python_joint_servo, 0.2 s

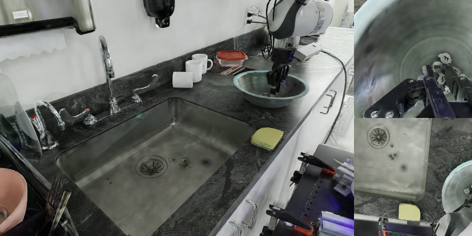R joints -18 2 -21 -145 2 147 -28, 356 -288 194, 0 0 -100, 24 97 0, 20. Camera 193 590 572, 50 -69 -52, -82 -57 -3
arm.servo_j([-0.306, 0.036, -0.369, -2.535, 0.041, 2.563, -0.492])
arm.gripper.move(0.020)

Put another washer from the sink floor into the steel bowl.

arm.servo_j([-0.313, 0.067, -0.375, -2.527, 0.049, 2.581, -0.491])
arm.gripper.move(0.000)
